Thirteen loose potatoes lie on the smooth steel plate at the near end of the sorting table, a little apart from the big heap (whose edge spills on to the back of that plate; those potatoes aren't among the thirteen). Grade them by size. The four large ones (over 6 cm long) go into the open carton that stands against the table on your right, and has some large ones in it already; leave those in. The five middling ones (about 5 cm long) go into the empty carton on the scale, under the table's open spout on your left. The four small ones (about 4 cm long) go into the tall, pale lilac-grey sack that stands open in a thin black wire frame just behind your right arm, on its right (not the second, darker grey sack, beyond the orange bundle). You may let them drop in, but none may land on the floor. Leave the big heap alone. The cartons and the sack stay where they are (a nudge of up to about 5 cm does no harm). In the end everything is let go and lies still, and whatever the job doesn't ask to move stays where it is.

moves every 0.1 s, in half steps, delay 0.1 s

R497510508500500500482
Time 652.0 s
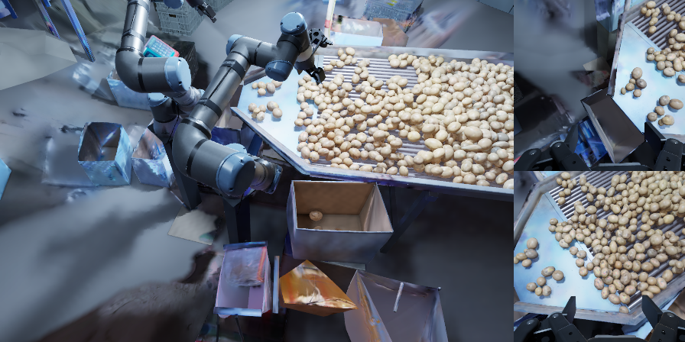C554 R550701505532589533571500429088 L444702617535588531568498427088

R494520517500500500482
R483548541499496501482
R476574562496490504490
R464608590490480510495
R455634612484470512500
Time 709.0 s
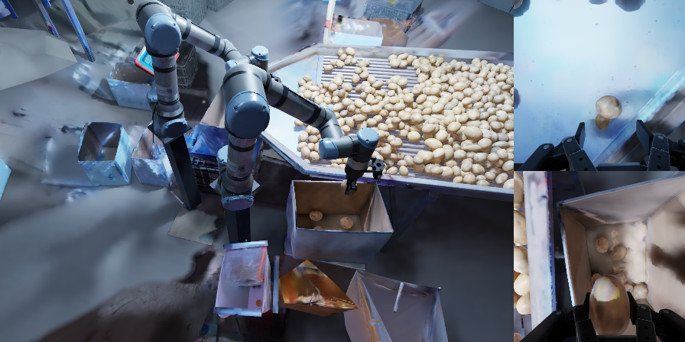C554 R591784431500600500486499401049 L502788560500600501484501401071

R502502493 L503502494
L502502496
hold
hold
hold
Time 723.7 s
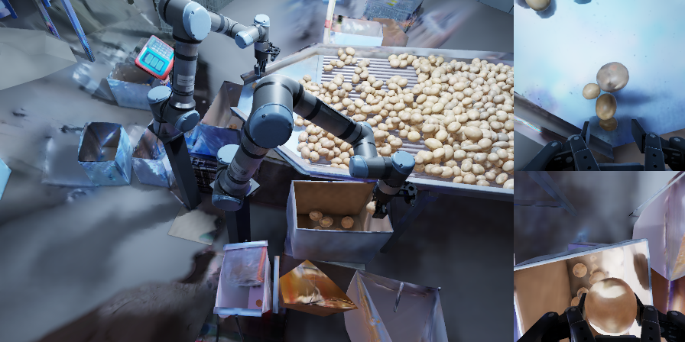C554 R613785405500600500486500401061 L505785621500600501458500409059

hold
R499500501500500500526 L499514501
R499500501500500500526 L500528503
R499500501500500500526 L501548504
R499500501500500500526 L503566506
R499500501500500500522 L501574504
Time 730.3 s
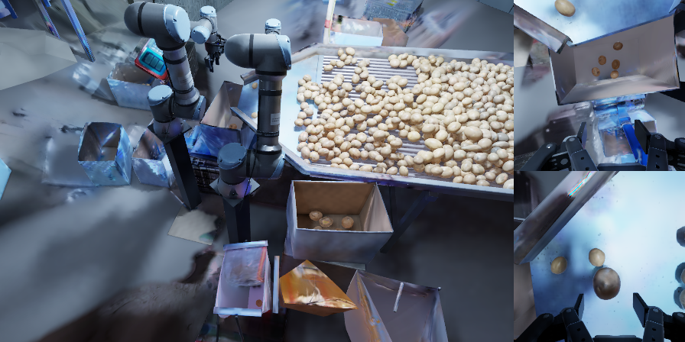C554 R519786613500600500598500481068 L441778628500600500458500409067

hold
R501512499
R503524497
R503542497
R503556494
R502566496
R503570497
R503572497
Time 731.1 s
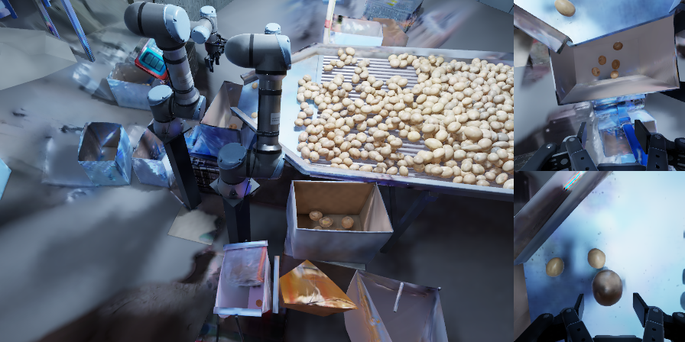C554 R519793613500600500598500481068 L441778628500600500458500409067

R503574497
R503570497
R503566497
R503552497
R501540499
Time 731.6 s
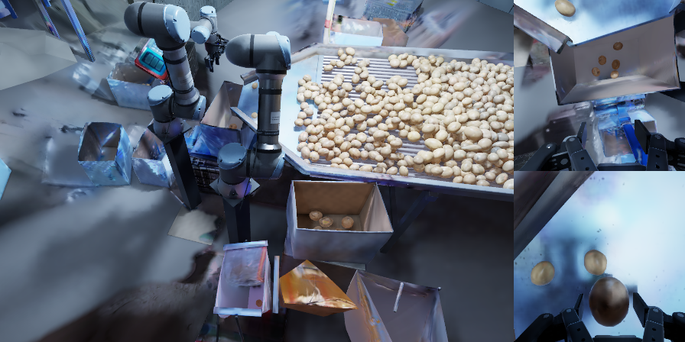C554 R519803613500600500598500481068 L441778628500600500458500409067

R501524499499500501460
R501512499499500501460
R501504499499500501460
hold
R503500500500500500460
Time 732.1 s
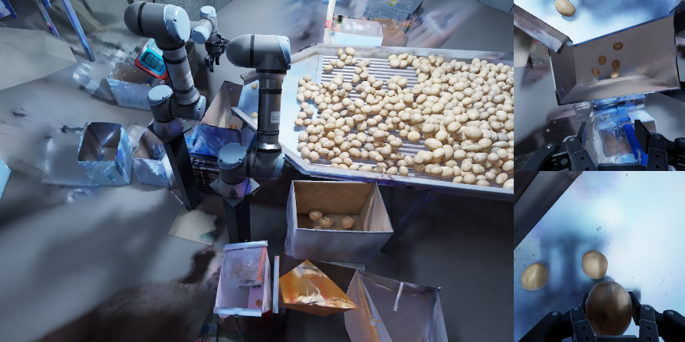C554 R519806612500600499598500481054 L441778628500600500458500409067

R503500500500500500460
R503500500500500500460
R503486500
R501472501
R502430496
R503392494
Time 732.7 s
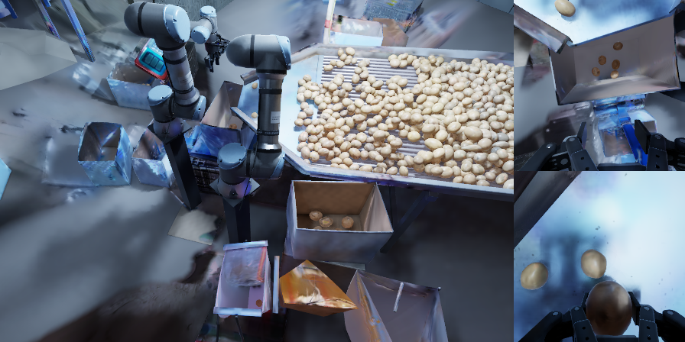C554 R519805612500600499598500481054 L441778628500600500458500409067

R511358468501506499490
R518336441501510499490
R532352395501518499490
R545376353500524500490
R555418317500532500490
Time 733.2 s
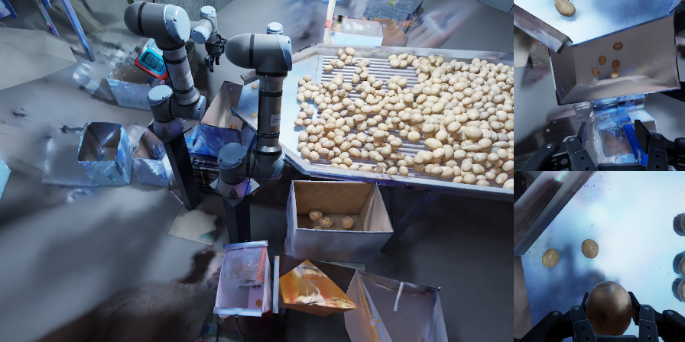C554 R523782601500600499597500475054 L441778628500600500458500409067

R561450295500536500490
R565474281500540500490
R566486277500544500490
R566494274500548500490
R566498274500550500490
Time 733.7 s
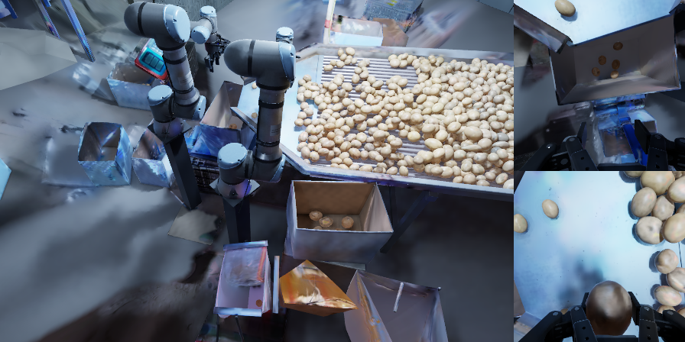C554 R532777573500600499591499457054 L441778628500600500458500409067

R568500272500554500490
R568500272500554500490
R566500271500556500490
R565500272500558500490
R565500272501560499490
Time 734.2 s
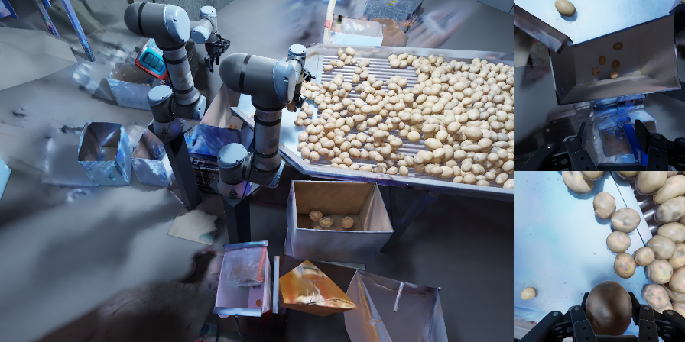C554 R543777538500600499575499434054 L441778628500600500458500409067

R565500272501560499490
R565500272501560499490
R565500272500560500490
R565502272500560500490
R565502272500560500490
